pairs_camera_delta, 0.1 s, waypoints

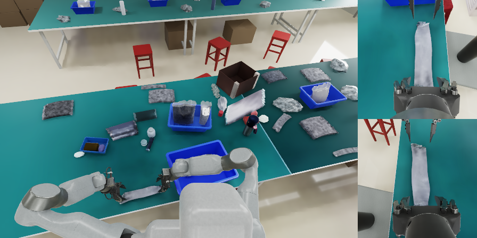R -140 449 1259, -50 59 63, -23 -79 56, 69. L -344 484 1225, 36 51 78, 24 76 -60, 73. Camera 1345, 2 -63 -78

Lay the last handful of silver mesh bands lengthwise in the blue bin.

R: position x=-15 y=+16 z=+18 rotation rx=+0.0 ry=-0.5 rz=-0.4 grip=+1 | L: position x=+10 y=+14 z=+22 rotation rx=+0.1 ry=+0.0 rz=+0.0 grip=+1
